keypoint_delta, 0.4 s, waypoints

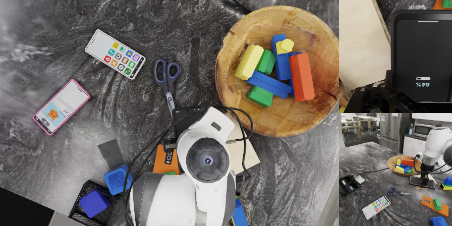R 60 864 -77, 0 100 1, -99 0 -11, 84. Camera 972, 0 100 -1, 100 0 0

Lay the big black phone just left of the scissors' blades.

R386559559460500488538500508
